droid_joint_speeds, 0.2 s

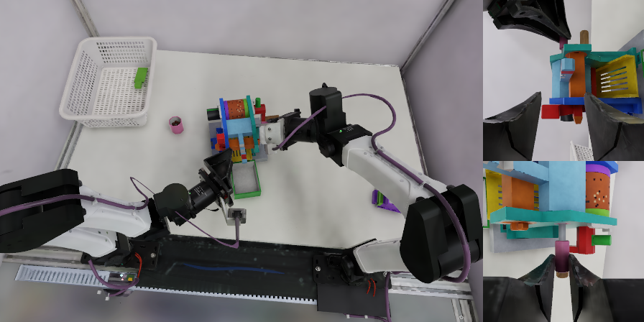R joints 25 82 53 -9 -37 -79, 338 -67 169, 32 81 -49, 69 15 71, 16. L joints -65 80 11 65 -18 87, 223 32 167, 69 -73 -3, -5 -1 -100, 49. Camera -122 -14 829, 46 2 -89, 7 -100 1

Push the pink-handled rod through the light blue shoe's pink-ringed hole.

[0.05, 0.02, 0.01, 0.03, 0.03, 0.03, 1.00, 0.00, 0.00, 0.00, 0.00, 0.00, 0.00, 0.42]
